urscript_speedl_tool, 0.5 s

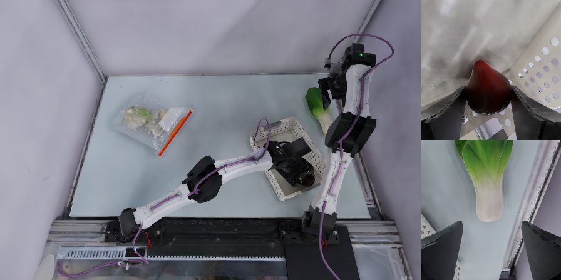R 469 827 636, 5 97 24, 99 -8 11, 69. L 338 926 363, 57 82 4, 68 -49 55, 50. Camera 958, -2 86 50, 100 3 0

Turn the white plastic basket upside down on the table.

speedl(in_tool([0.000, 0.000, 0.000, 0.00, 0.00, 0.00]), a=5) # right
rq_move(44) # right
speedl(in_tool([0.001, -0.001, 0.002, 0.00, 0.00, 0.00]), a=5) # left
rq_move(129) # left
